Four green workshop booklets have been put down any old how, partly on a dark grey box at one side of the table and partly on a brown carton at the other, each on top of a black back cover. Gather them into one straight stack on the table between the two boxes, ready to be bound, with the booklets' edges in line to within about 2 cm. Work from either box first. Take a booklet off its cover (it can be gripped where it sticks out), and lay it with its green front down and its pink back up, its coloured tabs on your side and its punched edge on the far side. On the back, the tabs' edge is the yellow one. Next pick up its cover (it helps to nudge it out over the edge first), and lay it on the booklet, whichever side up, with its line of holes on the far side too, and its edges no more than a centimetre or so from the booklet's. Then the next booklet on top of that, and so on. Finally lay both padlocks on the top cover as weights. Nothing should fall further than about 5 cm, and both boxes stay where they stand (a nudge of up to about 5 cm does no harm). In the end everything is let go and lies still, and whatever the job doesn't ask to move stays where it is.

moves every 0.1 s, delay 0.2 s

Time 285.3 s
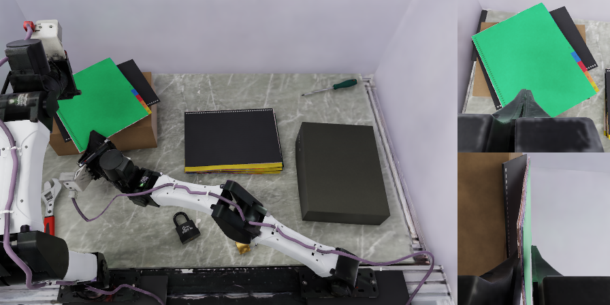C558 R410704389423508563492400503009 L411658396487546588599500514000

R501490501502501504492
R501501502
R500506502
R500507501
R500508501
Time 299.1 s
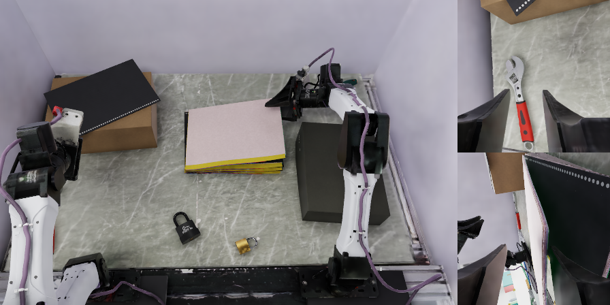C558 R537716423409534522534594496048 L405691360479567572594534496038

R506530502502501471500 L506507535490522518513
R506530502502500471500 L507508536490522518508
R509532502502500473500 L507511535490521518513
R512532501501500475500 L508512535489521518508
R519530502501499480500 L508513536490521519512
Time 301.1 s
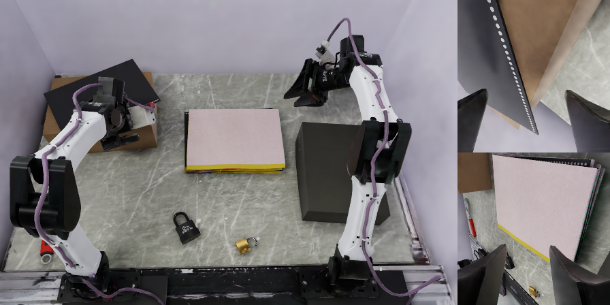C558 R550699419429563533568573507048 L417712401483583554529556423086

R514504501505502490500 L499502500497501502500
R514502500506502490500 L499502500497501502500
R514500502507502490500 L498503498497501501500
R514501502507502490500 L499504496497501501500
R514504504506502490500 L499503495
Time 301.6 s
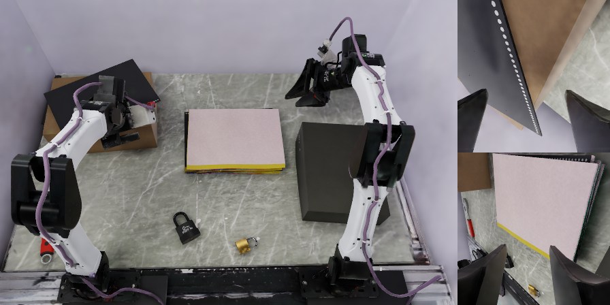C558 R551697417431564534569572508048 L417712402483582554527557422086

R514508505505502491500 L500503496
R514510506504502491500 L500502496
R513512506503502491500 L500502497
R513511506503502491500 L500501498
R512511506503502491500
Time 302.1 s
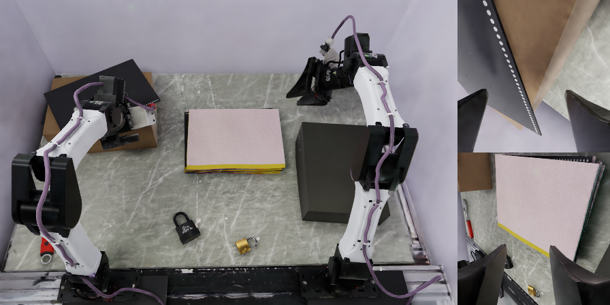C558 R551695416431563536570571509048 L417712401482583552526555421086

R511510505503501492500
R509508504502501494500
R506504503502501496500
R503502502
hold
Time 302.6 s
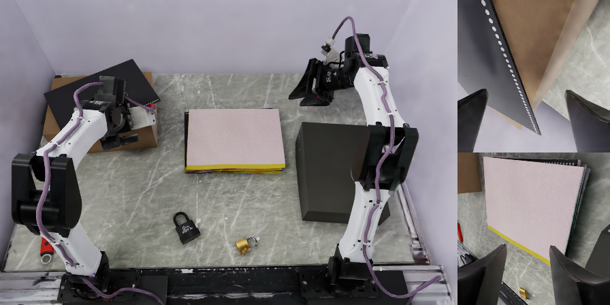C558 R554697417436567538575566510048 L417712401482583552526555421086

R499498499
R498497499
R498497499
R499498499
hold
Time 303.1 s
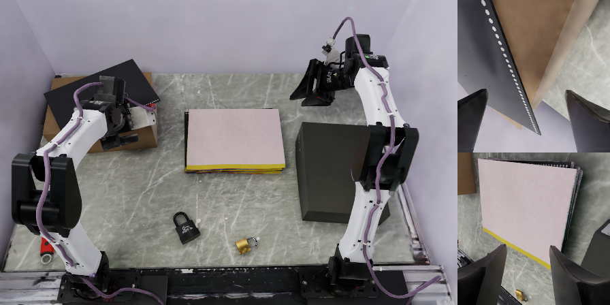C558 R555698418438568539576564511048 L417712401482583552526555421086

hold
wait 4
L501502501
L500505501
L500512501
L500517503
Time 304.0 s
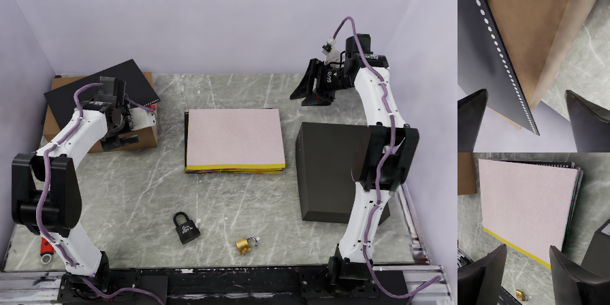C558 R555697418438567539576564511048 L417713401482584552526555420086

L501519504
L501520506
L503517506
L505515505
L511514498
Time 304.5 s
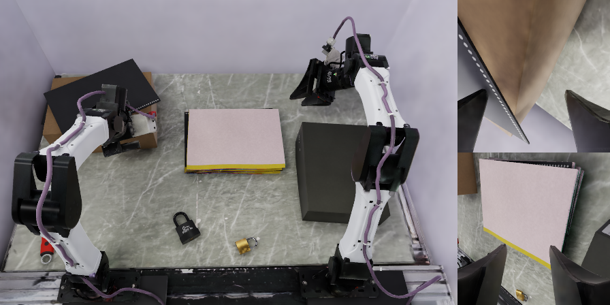C558 R555697417437567539576564511048 L416718400482584552526555420086

L516513493
L523512488
L527512483497500498500
L528512479496500497500
L525512478495499497500
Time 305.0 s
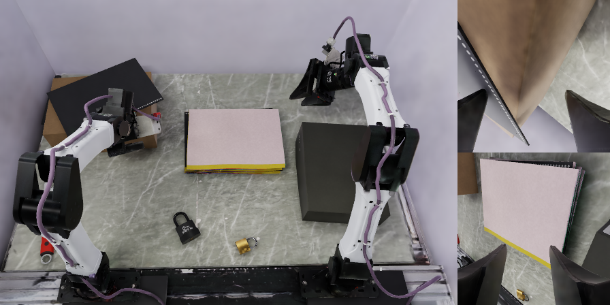C558 R555697417437567539576565511048 L420719400480581556524559423086

L519510480495498497500
L514508482494497498500
L508499484494497498500
L504490486494498499500
L501479489495498499500
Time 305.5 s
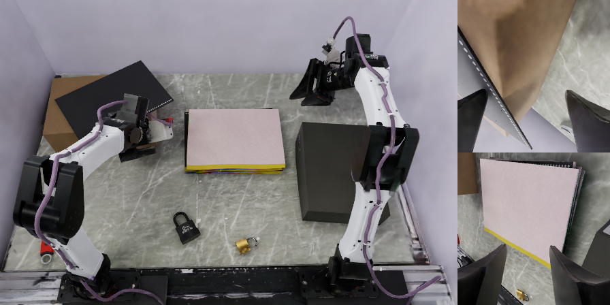C558 R555697417437567539576565511048 L428719397482580557524559423086

L500469493497498499500
L503460499501499500500
L505454502505500501500
L510453506510501504495
L511452509513502507495
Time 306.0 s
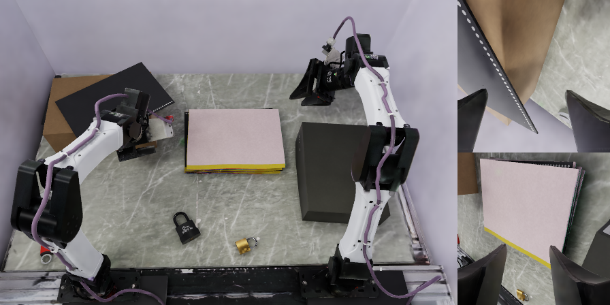C558 R555697417437567539575565511048 L429712394481583553523556420086

L514452514518503511492
L515451519522503513495
L517454525527502514492
L518459527530501513495
L517471526530499512492
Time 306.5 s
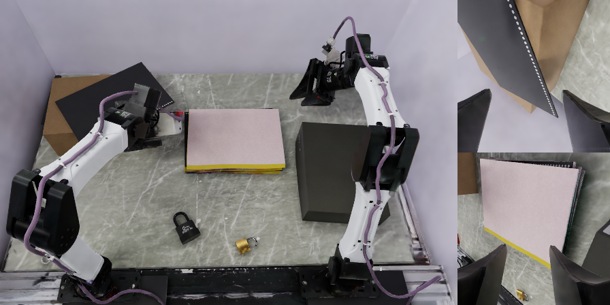C558 R555697417437567539575565511048 L436700396479573565512568428078

L517479524530497511494
L517483524531496508491
L518488523530495507494
L517497522528494505492
L517501520527493503495
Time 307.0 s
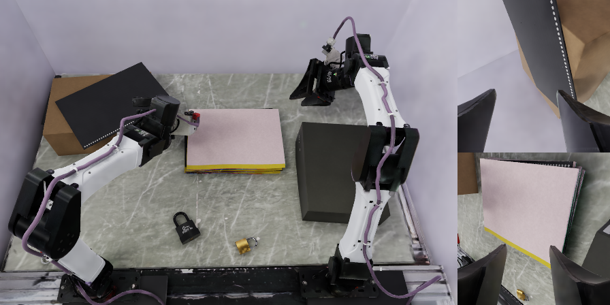C558 R555697417437567539575565511048 L444694402475550583500585448068

L516503519527493501492
L516505518526492499495
L516510519526492497492
L514512517524492496495
L510508513520493496500
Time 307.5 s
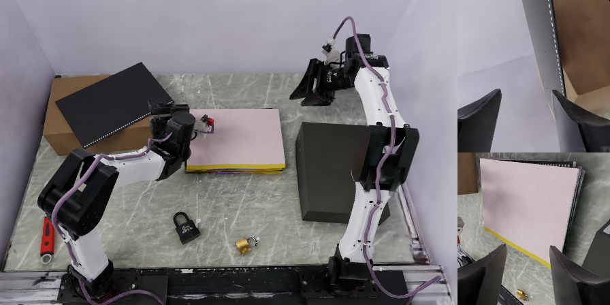C558 R555697417437567539575565510048 L453701409471525592494596472055

L506504510517494495494
L505498509516494494495
L505499509514495494500
L506502509512496495500
L505502508510496495500
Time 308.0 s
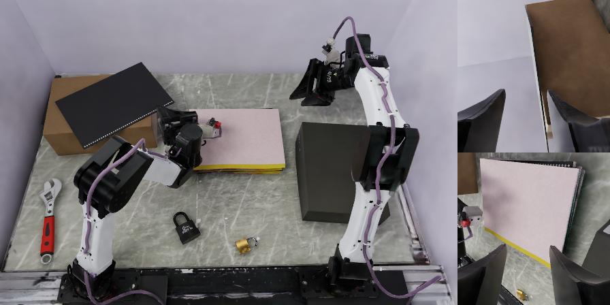C558 R555697417437567539575565510048 L457709412467511594495599487047

L504498506509497496500
L504497506508497496500
L504499505508497496500
L504502506507497496500
L504505506506498497500
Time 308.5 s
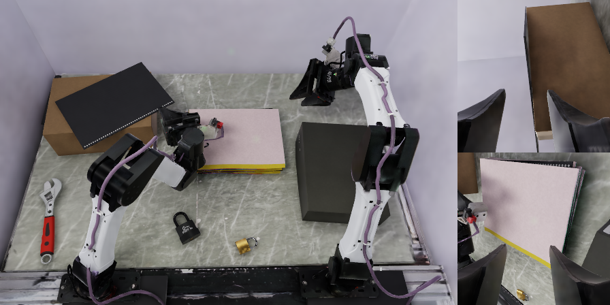C558 R555697417437567539575565510048 L458712413465505594496600493047

L503503505506498497500
L503500505505498497500
L503497505505498497500
L502496504505498497500
L502497504504498497500
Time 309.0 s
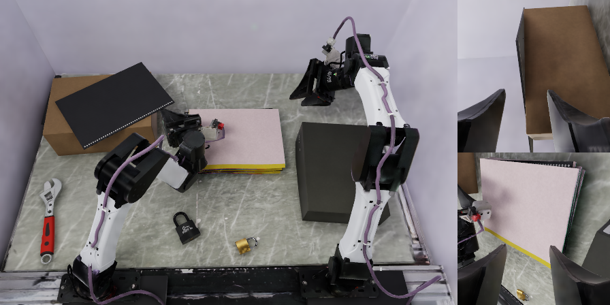C558 R555697417437567539575565510048 L459714414465503593497600496047

L502498504503498497500
L502499503502499498500
hold
hold
hold
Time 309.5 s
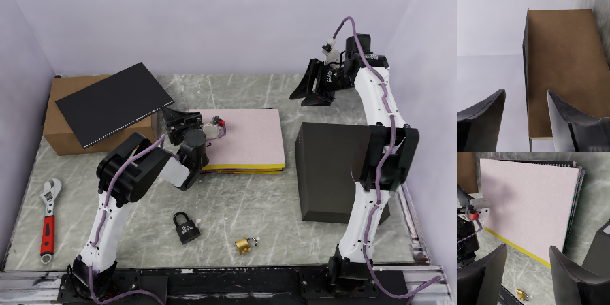C558 R555697417437567539575565510048 L459713415463501593499600498047

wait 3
L500500504
L499500508
L497499517
L496500523
L493501531
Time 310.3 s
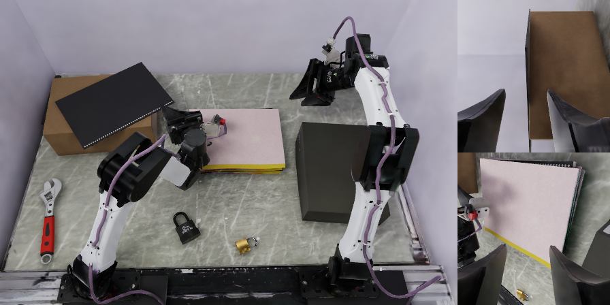C558 R555697417437567539575565510048 L460712416463500593500600500047

L490502535498501502500
L492504532497503503500
L495506527496504503500
L498507519495504503460
L500506513496504503460
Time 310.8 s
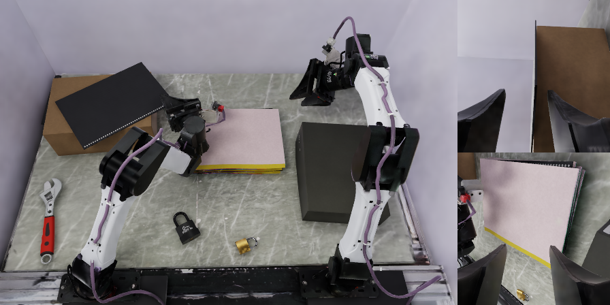C558 R555697417437567539575565510048 L458710426462498592502600503047

L499506508496503503464
L498506506497503502494
L497505505497502502500
L497504505497502502500
L496502504497501502500
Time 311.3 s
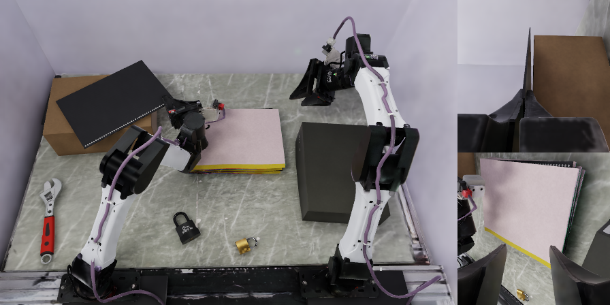C558 R555697417437567539575565510048 L459711429464499593501600502003

L496499503498501502498
L496490501
L497480499499500501498
L497471497
L495460495500498500498
